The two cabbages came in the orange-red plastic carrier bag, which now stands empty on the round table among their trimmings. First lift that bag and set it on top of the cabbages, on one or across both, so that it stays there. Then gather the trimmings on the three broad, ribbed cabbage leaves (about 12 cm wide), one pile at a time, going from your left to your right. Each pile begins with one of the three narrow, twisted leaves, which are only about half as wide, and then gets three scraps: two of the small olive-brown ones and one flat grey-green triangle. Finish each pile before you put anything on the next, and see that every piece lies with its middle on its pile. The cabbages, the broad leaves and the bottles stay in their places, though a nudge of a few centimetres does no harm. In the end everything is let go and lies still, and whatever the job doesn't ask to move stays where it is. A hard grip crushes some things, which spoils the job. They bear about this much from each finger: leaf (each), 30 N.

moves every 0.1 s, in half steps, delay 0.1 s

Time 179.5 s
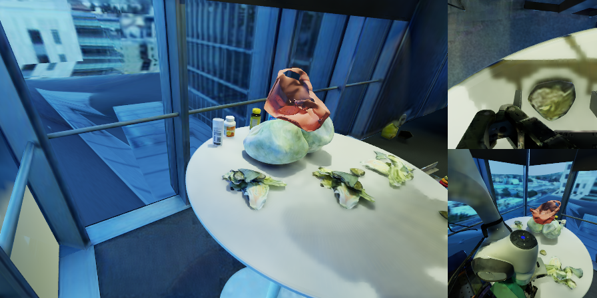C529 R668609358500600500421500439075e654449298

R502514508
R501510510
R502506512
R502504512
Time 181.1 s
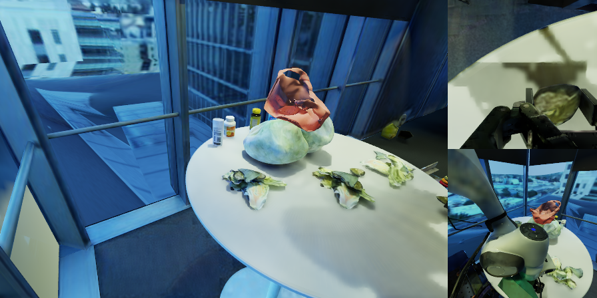C529 R667600368499600502422501438054e655447295

R493466550495504497500
R495482558495504497500
R496488575494504495500
R498496561494504495500
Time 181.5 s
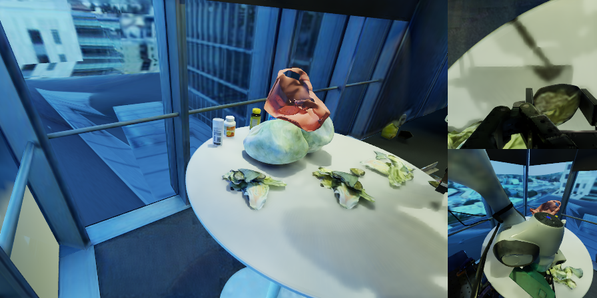C529 R666595378498600503422500437054e654448296

R496502568494504495500
R493506573492504496500
R491504586492506496500
R492504569495506497500
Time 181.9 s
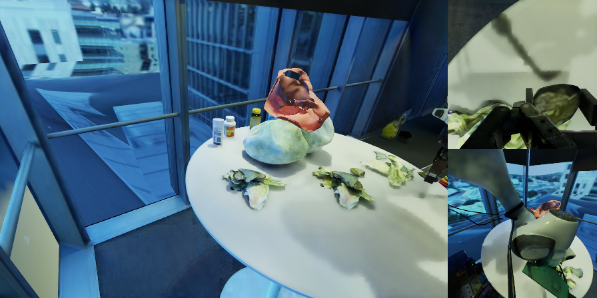C529 R666595389499600502422500437054e653452302

R491504574495506497500
R492506576495506497500
R491504574496506499500
R493506573496508499500
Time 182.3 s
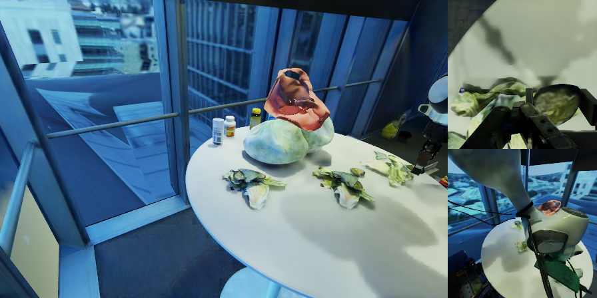C529 R665596400500600502423501436054e651457308

R495510564496508499500
R498510555496508499500
R497508543496506499500
R498510534496506499500
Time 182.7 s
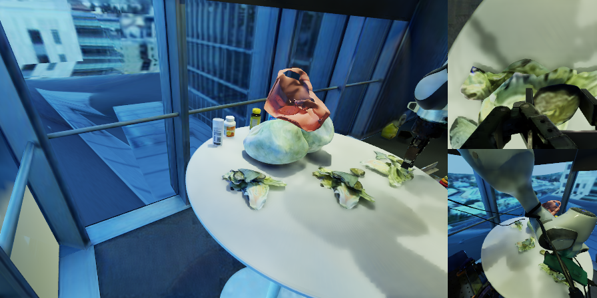C529 R664597408500600502423501437054e651461313

R498510526496506499500
R498508521496506499500
R497508518496506499500
R498506515496508499500
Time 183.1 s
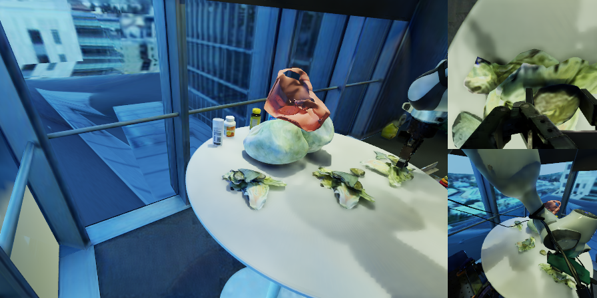C529 R664599412499600502423501437054e651465316

R499508511496508499500
R498508507496506499500
R499506503495506497500
R498502501496506499500
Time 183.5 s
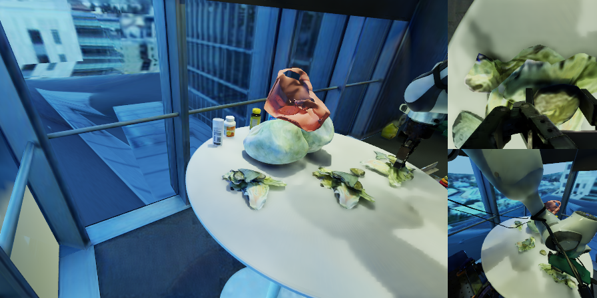C529 R664601414499600501423500437054e651466318

R500496500497506499500
R499494498497506499500
R499492498497506499500
R499492498497506499500
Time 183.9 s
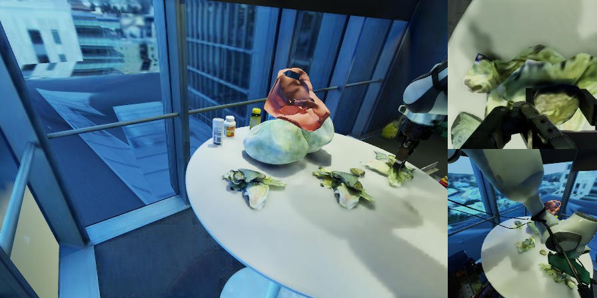C529 R664602414499600501422500437054e651467318

R499492498497506499500
R499494498
R501496497
R501498497
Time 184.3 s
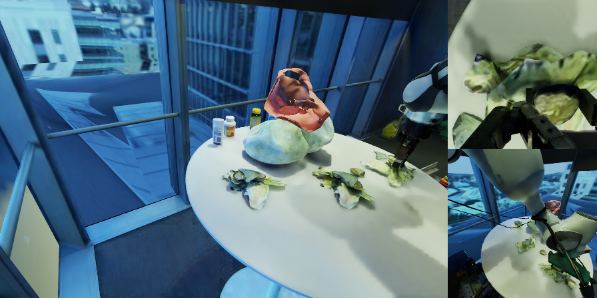C529 R663601414499600500420500439054e651467318

R503498497
R503498497
hold
hold
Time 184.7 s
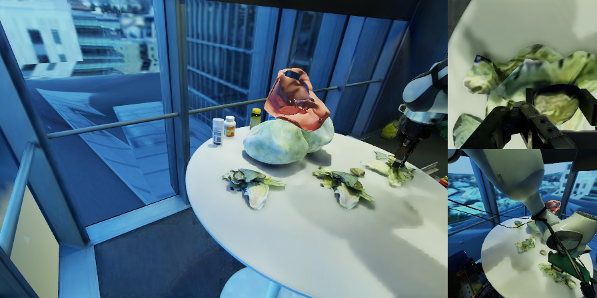C529 R664601414500600500420500439054e651467318

R501502497
R501504497
R501506497
R501508497
R501508497500500500513
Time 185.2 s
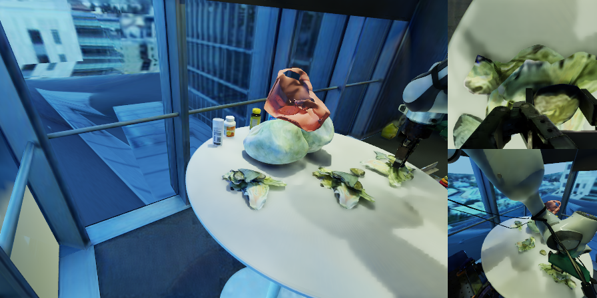C529 R664601414500600500421500439054e651467318

R501508497500500500513
R501506497500500500510
R501504497
R501496497
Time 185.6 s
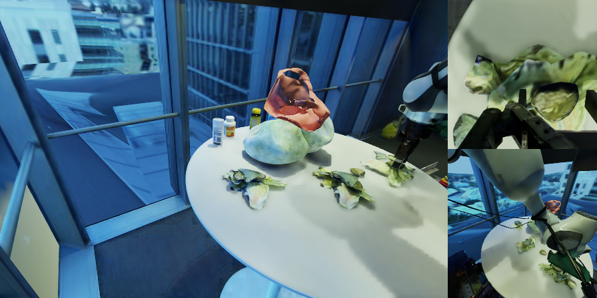C529 R664601414500600500421500439067e651467318

R501486497
R484474496500500500509
R465462496500500500509
R436462497500498500507
R413466496500496500500
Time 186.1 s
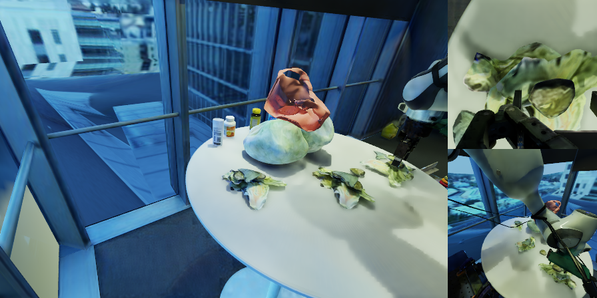C529 R661598414500600500421500439076e649466317

R425478494
R422488491500494500500
R422494491
R439496492
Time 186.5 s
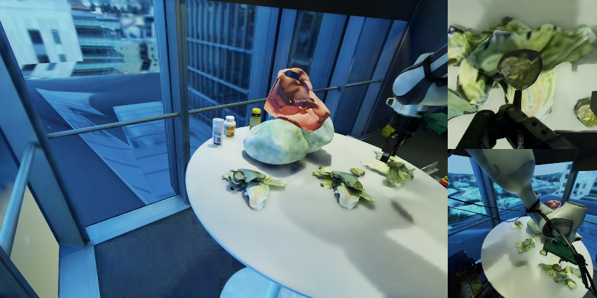C529 R648596414500600500422500437076e646465315

R431502492500496500500
R429506493500494500500
R438508496
R445520498
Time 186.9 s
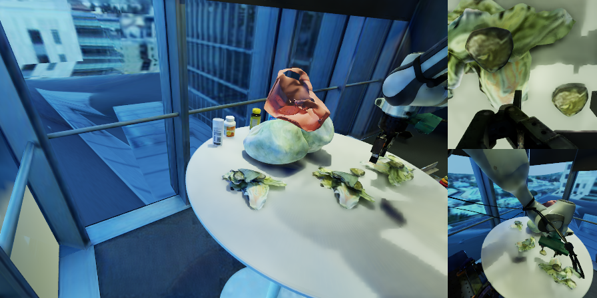C529 R638597412500600500424499435076e642465315

R456528501499496498500
R463534503
R471534507501496497500
R478534511
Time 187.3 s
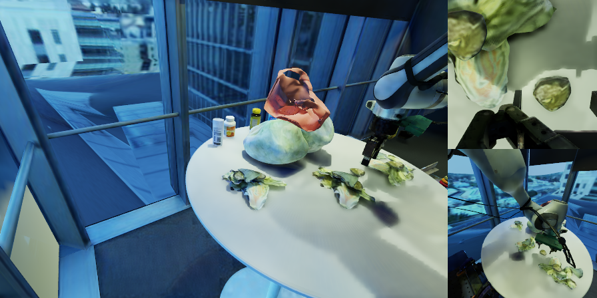C529 R632599411500600498425499434076e640466315

R486532515504496499500
R490530516504496501500
R493530517504496501500
R493528517504496501500
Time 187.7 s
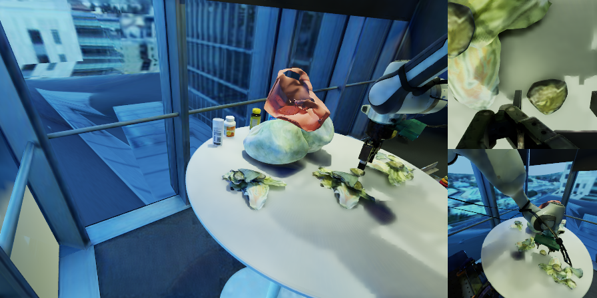C529 R630603410501600497425499433076e639468316

R493528517506496500500
R495526518506496500500
R496522516504496501500
R496516516
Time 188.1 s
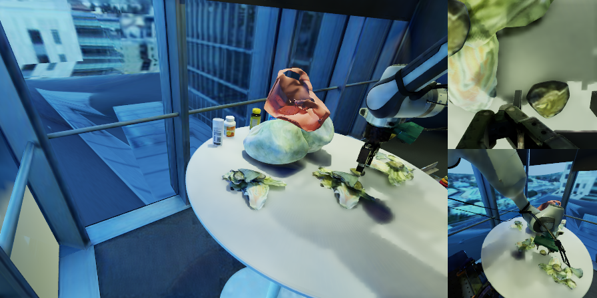C529 R630605410501600497426499433076e638469317

R496512516504498501500
R496510516505498503500
R496508516505498503500
R496508514505498503500
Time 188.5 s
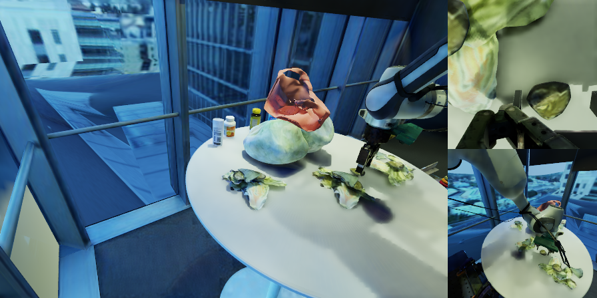C529 R630606411501600498426499433076e638470318

R497508511
R497508509
R497504505
R499502503
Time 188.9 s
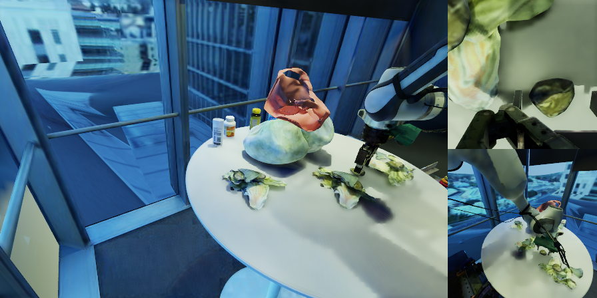C529 R630607412501600500426500433076e638471318

hold
hold
hold
hold
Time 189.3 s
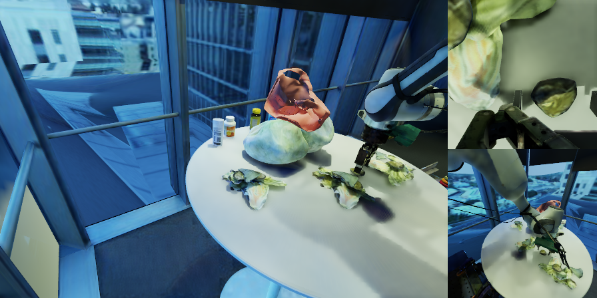C529 R630607413500600500426500432076e638471318

hold
hold
hold
hold
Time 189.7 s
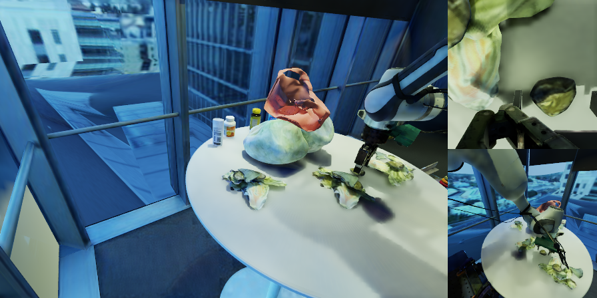C529 R630607413500600500426500432076e638471319

R501504497
R501512497
R501520497
R501530497
R501530497
R502526499
R501516502
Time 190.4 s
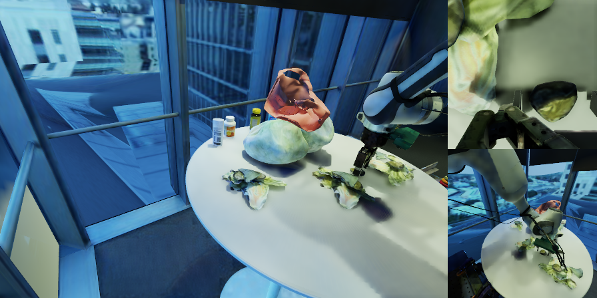C529 R630611412500600499426499432076e638472319

R501508504
R501504504
R501502504
R501502504502500499478
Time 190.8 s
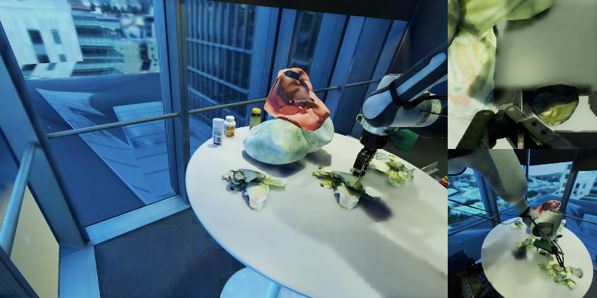C529 R630611412500600499426500432076e638473320

R501502504500500500478
R501502502500500500481
R500500500500500500491
R499490498
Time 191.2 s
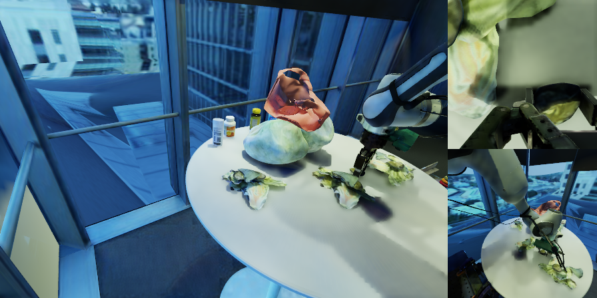C529 R630611413500600500426500432054e638473320

R499480498
R506452500499506498500
R515426502499514498500
R539408505497532499500
R560400505496546499500
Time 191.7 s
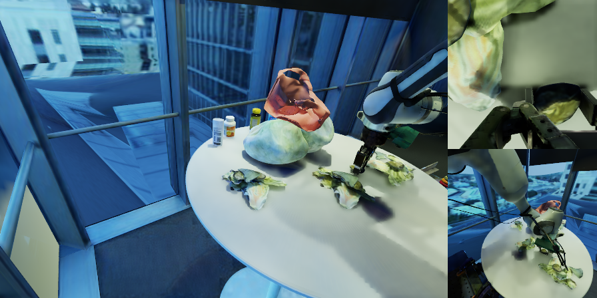C529 R631606415499600501424501435054e639471319

R580416507496554499500
R590438508496556499500
R571462501495544497500
R572478503495544497500
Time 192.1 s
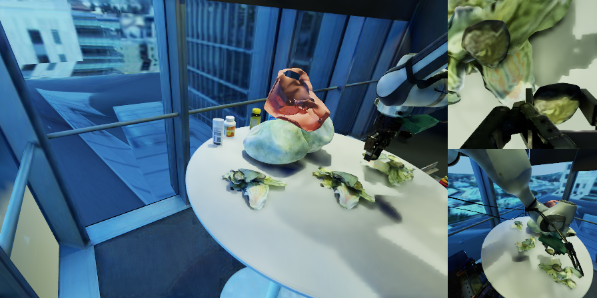C529 R643597418499600502411500455054e642468317

R573486507495548497500
R558488505496540499500
R566492511496542499500
R572496516495544497500
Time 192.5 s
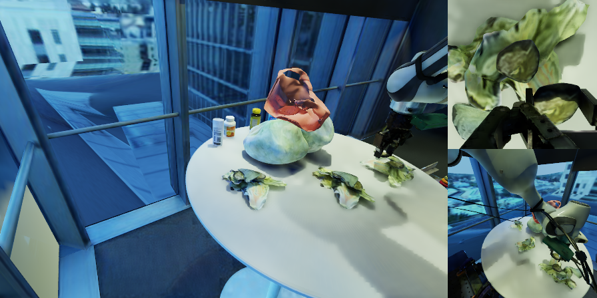C529 R652595420499600502404500471054e645468318

R563498514495540497500
R559502515495540497500
R552504513495538497500
R545504511495536497500
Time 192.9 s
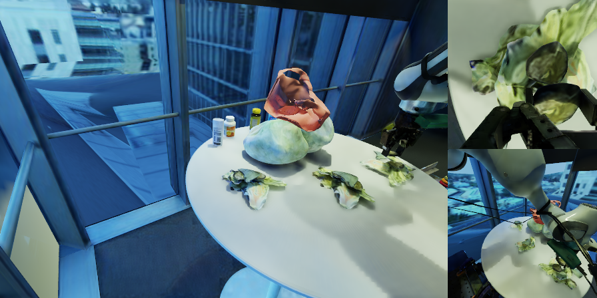C529 R662596423499600502401499489054e647470320

R538502509495532497500
R531504507495528497500
R525504505495524497500
R521506502495520497500
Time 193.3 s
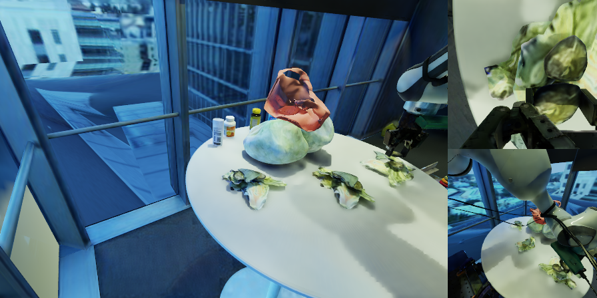C529 R667598424499600502400499500054e648472322

R520506502495518497500
R519504500496518499500
R515506500496514499500
R512506498495512497500
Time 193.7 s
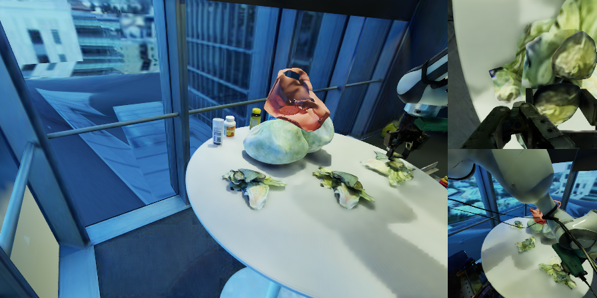C529 R669600425499600502400499505054e649474323

R508502498495510497500
R506498498495508497500
R504496499497508497500
R503492497497508497500
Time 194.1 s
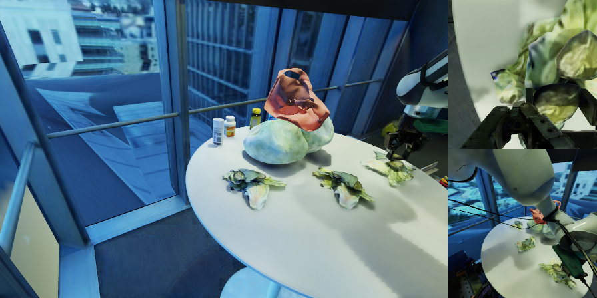C529 R669601425499600501400499506054e649475324

R503492497497508499500
R503492497497508499500
R503492497496506499500
R503494495
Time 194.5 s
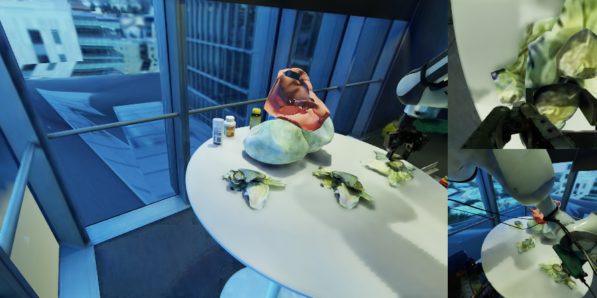C529 R669600425499600501400499508054e649475324

R501496497
hold
hold
hold
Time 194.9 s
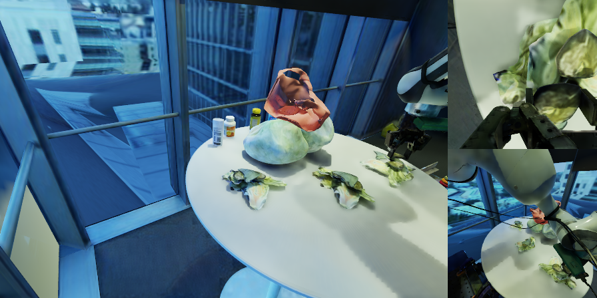C529 R670600425499600500400499510054e649475324

hold
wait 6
R503506503
R505510509
R504514507
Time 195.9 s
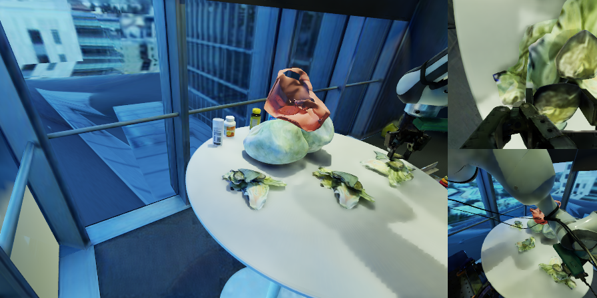C529 R670600425500600499400500509054e648476324

R504514507
R504510505
R504506505
R504502505502500499513
